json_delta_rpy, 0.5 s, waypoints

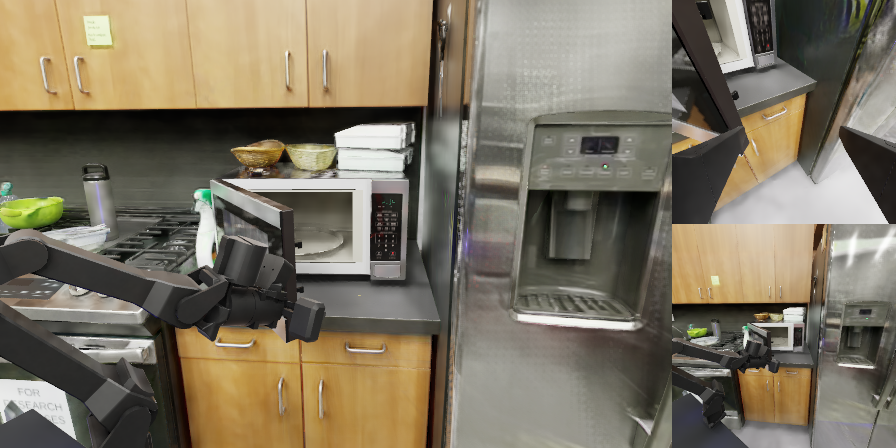R 311 -74 152, 91 -8 -40, -9 -100 0, 86. Camera -218 -482 501, 81 51 -28, 53 -85 -1

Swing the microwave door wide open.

{"arm": {"position": {"x": -1.9, "y": -2.4, "z": 2.7}, "rotation": {"roll": 0.0, "pitch": -0.4, "yaw": -0.4}}}
